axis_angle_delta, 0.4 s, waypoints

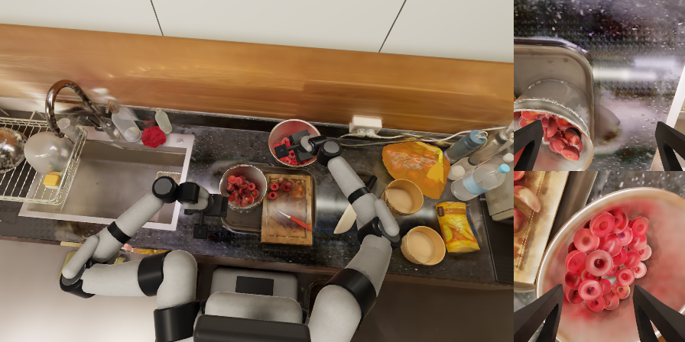R 580 -112 162, 19 22 -96, 88 39 27, 56. L 316 175 188, 4 -2 -100, -1 100 -2, 89. Camera 54 5 1173, 39 2 -92, 8 -100 1

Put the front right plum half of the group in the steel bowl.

right position: -3.4 -2.1 3.2; rotation: -0.98 0.17 0.10 0.5; gripper: 6.2
